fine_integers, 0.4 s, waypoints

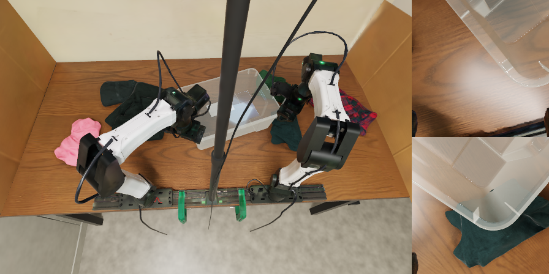R 289 -298 183, 15 11 -98, 82 -57 6, 93. L 196 92 175, 16 0 -99, -36 -93 -6, 93. Camera -190 38 893, 46 -3 -89, -4 -100 1
28887,-29810,18283,-27410,-14504,-2886,9280,19576,9182,17508,-30444,5813,-2419,9280

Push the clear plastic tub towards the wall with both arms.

30249,-30603,18365,-27104,-15800,-1232,9280,19388,6389,18073,-30687,6757,-1062,9280
